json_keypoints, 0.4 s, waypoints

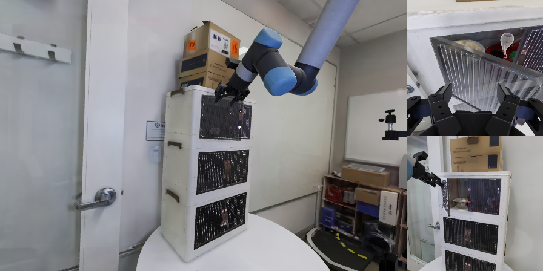R 666 129 746, 84 -10 -54, -12 -99 0, 66. Camera 92 558 623, 86 -50 -3, -50 -86 5
{"arm": {"points": [565.3, 140.6, 810.2, 671.0, 171.4, 745.8, 660.9, 85.8, 746.0]}}

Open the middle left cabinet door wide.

{"arm": {"points": [581.1, 109.5, 801.6, 685.8, 149.7, 741.0, 683.6, 63.6, 741.3]}}
